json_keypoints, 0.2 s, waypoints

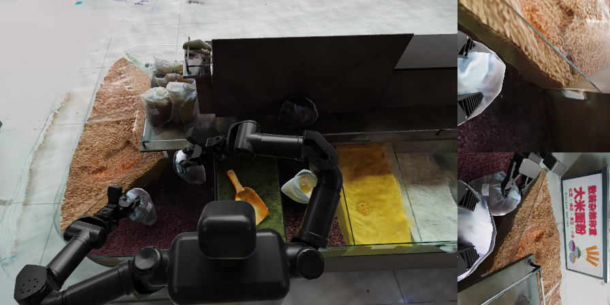R 439 176 397, 17 79 -59, 98 -20 3, 33. L 386 424 164, 73 -20 -65, -27 -96 -1, 32. Camera -192 6 1363, 56 -2 -83, -4 -100 0
{"right": {"points": [417.9, 81.5, 468.3, 412.7, 181.1, 396.4, 464.5, 170.8, 397.8]}, "left": {"points": [298.3, 447.8, 242.0, 379.3, 398.6, 164.0, 393.3, 448.7, 164.2]}}

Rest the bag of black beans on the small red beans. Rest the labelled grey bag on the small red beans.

{"right": {"points": [427.2, 93.0, 375.5, 430.9, 189.3, 303.2, 450.7, 186.6, 303.4]}, "left": {"points": [298.5, 448.0, 242.4, 383.7, 414.2, 164.3, 389.1, 433.4, 164.4]}}
